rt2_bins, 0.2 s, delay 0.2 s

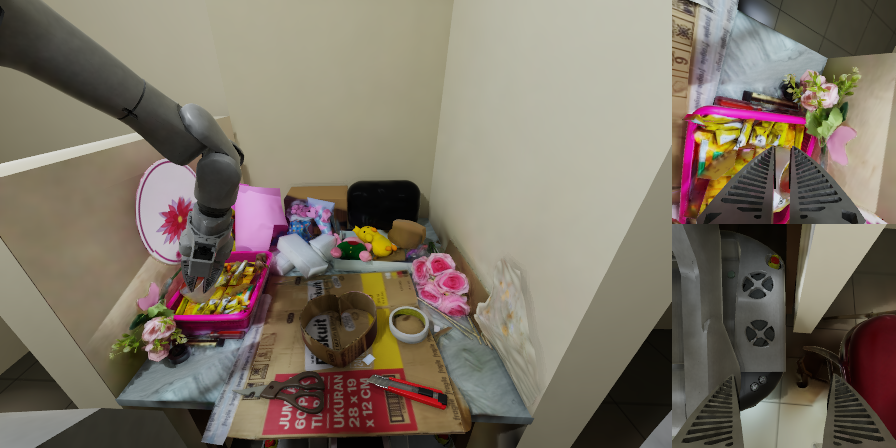R -201 -270 -166, 34 0 -94, 0 -100 0, 119. L 264 359 152, 15 43 -89, -24 89 39, 19. Base. Camera -249 22 567, 89 1 -46, -2 -100 -5

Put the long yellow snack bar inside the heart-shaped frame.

0 128 128 128 128 128 128 2 131 138 123 133 130 122 214 128 128 128
